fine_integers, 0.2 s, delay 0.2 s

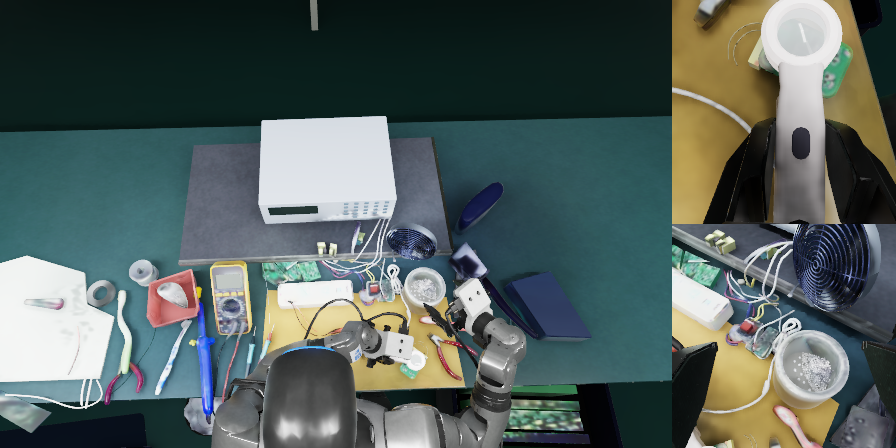R 252 -257 220, 70 48 -53, 56 -83 -2, 82. L 156 -163 54, -16 -54 -83, -96 27 1, 26. Camera 22 -18 1067, 43 -2 -90, -4 -100 0
25153,-25702,22009,-24078,-7245,-13293,8180,15644,-16346,5396,15896,-20776,4751,2614

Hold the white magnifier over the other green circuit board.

25145,-25685,21983,-24078,-7243,-13279,8180,16993,-15415,6179,15985,-20704,4797,0
